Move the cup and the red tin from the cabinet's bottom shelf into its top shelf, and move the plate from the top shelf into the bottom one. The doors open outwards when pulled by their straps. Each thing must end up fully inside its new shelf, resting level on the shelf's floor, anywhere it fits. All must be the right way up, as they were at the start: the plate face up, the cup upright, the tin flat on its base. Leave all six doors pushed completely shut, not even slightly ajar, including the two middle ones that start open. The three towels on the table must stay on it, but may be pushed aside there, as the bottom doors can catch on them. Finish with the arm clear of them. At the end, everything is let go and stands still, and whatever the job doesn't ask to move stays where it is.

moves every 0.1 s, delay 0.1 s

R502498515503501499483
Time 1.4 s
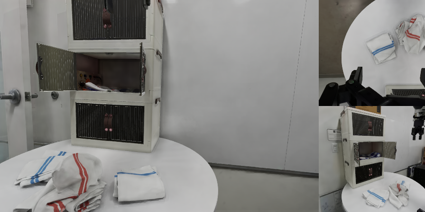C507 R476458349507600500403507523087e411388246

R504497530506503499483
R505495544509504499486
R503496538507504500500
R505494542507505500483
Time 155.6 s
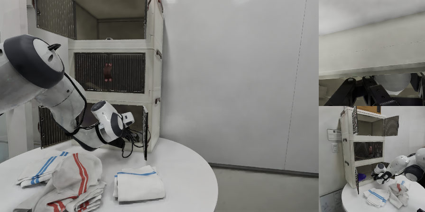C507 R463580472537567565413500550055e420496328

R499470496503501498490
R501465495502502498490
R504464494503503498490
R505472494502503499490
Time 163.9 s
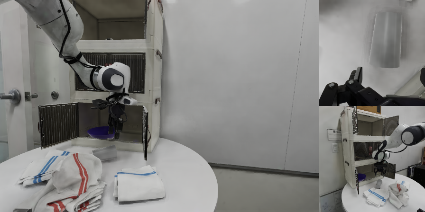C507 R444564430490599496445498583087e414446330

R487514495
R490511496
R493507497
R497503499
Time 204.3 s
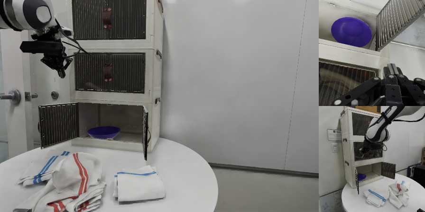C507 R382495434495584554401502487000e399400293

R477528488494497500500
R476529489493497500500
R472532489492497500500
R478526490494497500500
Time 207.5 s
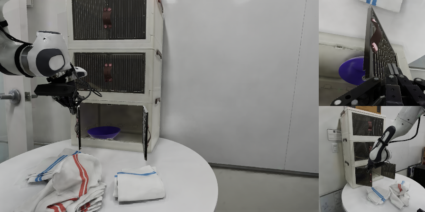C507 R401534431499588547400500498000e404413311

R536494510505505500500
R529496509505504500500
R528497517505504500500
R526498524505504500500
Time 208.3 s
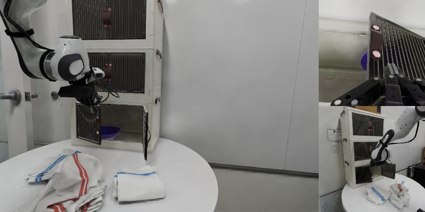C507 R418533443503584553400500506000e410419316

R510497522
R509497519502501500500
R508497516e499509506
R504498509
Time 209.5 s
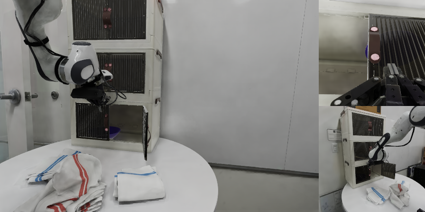C507 R422533455503583556400498507000e412426321

R504495501
R504495501
R503495501
R503495501
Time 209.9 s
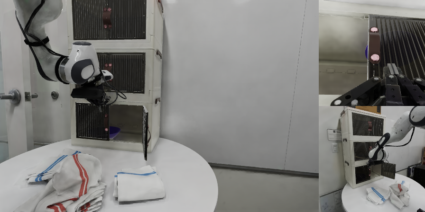C507 R422533455502583555400498507000e412427321

R503495501
R503495501
R503495501
R503495501
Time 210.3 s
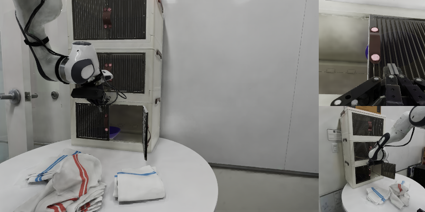C507 R422533455503583555400499507000e411427321

R503495501
R503495501
R503496501
R503496501
R503496501
R508491488
R514487475
R520483462500502500500
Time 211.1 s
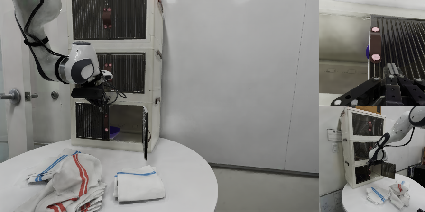C507 R423533455504583555400500507000e411425321

R517485460
R518488454498502501500
R519490452497503502500
R523491450496504502500
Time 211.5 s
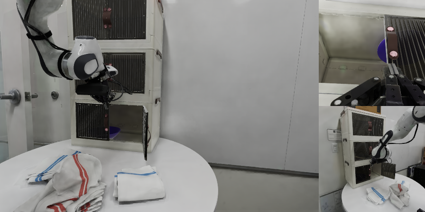C507 R432528449507583556401501510000e414420317

R516493456497503502500
R518494457496504502500
R520495458496505503500
R526495457495506503500
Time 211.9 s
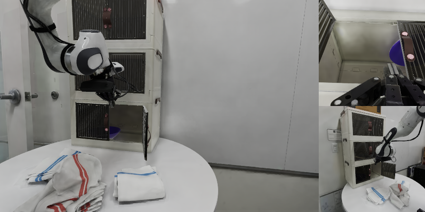C507 R442525442509584554401501516000e417416313

R519497461495505503500
R521496460495505503500
R521496459494505503500
R525495457494506503500
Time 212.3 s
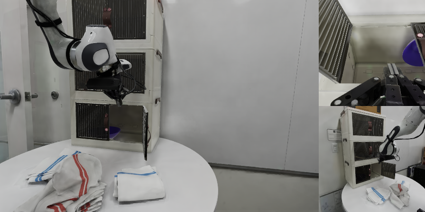C507 R453523436512585552402501522000e419413310

R518497461494505503500
R519496460495505504500
R520497460494506504500
R525496458494506504500
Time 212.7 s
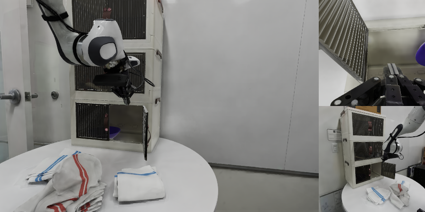C507 R463520431515586549404501528000e421410307

R518498462495505503500
R518497462495505504500
R519498461495506504500
R523497459494506504500
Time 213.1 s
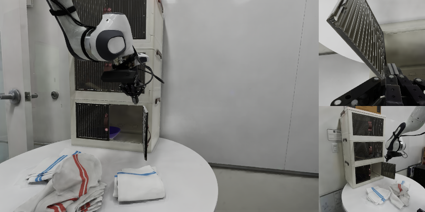C507 R474518425517587545406501534000e423408304

R516498463495505504500
R518499465495505504500
R520501467495505504500
R526502467495505504500
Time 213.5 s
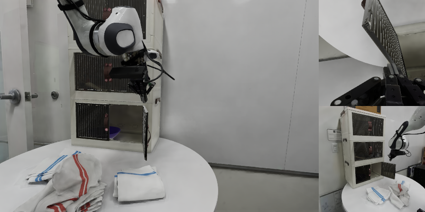C507 R484516418519589542408501540000e425407301

R519503472496504504500
R520512481497502503500
R520520489498501503500
R522528494498500503500
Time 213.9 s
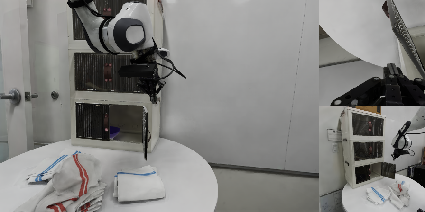C507 R494516413521589539410502543000e428408301

R511541496498499503500
R498551497498499503500
R487553498499499503500
R470539497500498503500
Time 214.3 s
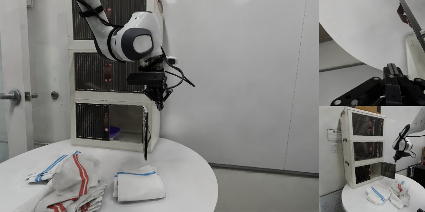C507 R499526412520591537410502543000e431412304

R458524495501497502500
R448511491501497502500
R454504488
R449501485500497502500
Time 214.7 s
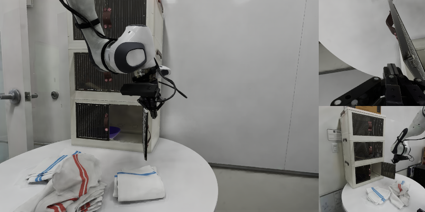C507 R490532414519590539408502540000e430413307

R445500483500496502500
R439500483500495502500
R448501482500497502500
R447501486501496502500
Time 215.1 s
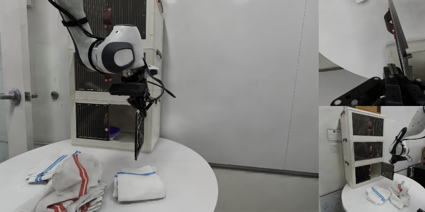C507 R479532415516590540406502535000e426411306

R446501490501496502500
R442502493502495501500
R451502492501496501500
R451502496502495501500
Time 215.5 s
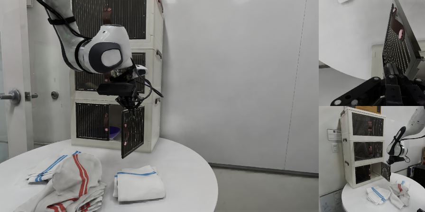C507 R467532418514589543405501530000e423410306

R452501501503495501500
R450501506504494501500
R458502502503496500500
R460504508503496500500
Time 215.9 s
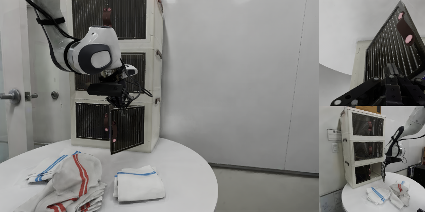C507 R456531422512588547403500524000e420410307

R462506514503496500500
R461507522504496500500
R469508519503497501500
R472508525503497501500
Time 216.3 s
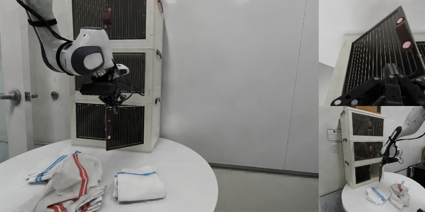C507 R447530429511586550402501519000e418412309

R475508531504498501500
R476507536504498500500
R478508530503498500500
R481509528
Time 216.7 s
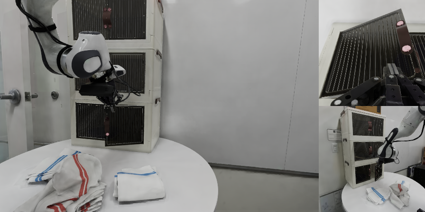C507 R442530438509584554401500516000e416416313

R486509525501499500500
R490509523
R491509519
R492510515
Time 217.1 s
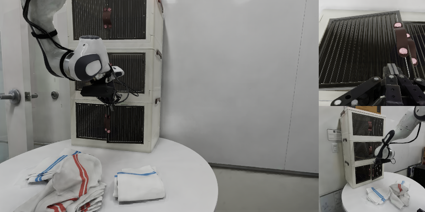C507 R440530447509582556401501515000e415420317

R492509509
R492509507
R492508506
R492508506
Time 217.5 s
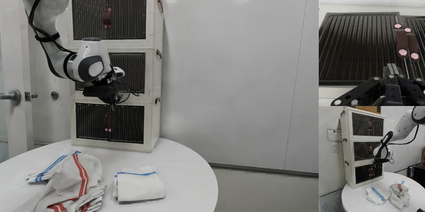C507 R440530451509582556401501515000e415423319

R493509505
R494509505
R494509503
R494508503
